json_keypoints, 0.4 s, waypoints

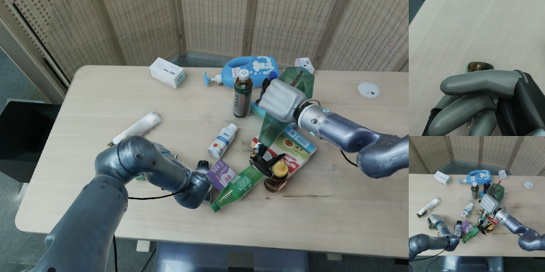R 469 -97 234, 10 -5 -99, 47 88 0, 75, tips -47 76 126, -59 140 132, -60 81 85, -70 68 75, -75 71 47. L 360 297 24, -35 39 -85, 88 46 -15, 39, tips -11 90 120, 4 126 139, 8 93 80, 28 73 79, 49 83 86. Camera 26 26 850, 50 10 -86, 9 -99 -6
{"right": {"points": [457.1, -91.6, 352.9, 446.5, -139.6, 233.5, 491.4, -55.4, 233.8], "thumb": [-47.1, 76.1, 126.0], "index": [-59.5, 140.0, 132.5], "middle": [-59.8, 80.9, 84.8], "ring": [-70.5, 68.1, 75.3], "little": [-74.8, 71.3, 46.7]}, "left": {"points": [402.2, 250.6, 126.6, 386.2, 310.6, 19.8, 334.7, 283.7, 28.5], "thumb": [-11.1, 90.4, 120.2], "index": [3.8, 125.7, 138.8], "middle": [7.7, 92.9, 79.5], "ring": [27.7, 72.8, 79.0], "little": [49.4, 83.2, 85.6]}}

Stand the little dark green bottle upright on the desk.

{"right": {"points": [470.7, -58.3, 327.1, 464.0, -96.2, 208.0, 500.6, -34.4, 207.9], "thumb": [-47.1, 75.9, 126.1], "index": [-59.4, 140.8, 132.4]}, "left": {"points": [393.3, 273.6, 149.3, 377.5, 307.5, 33.6, 342.0, 290.4, 40.3], "thumb": [-11.0, 89.9, 120.8], "index": [3.9, 125.5, 138.8]}}
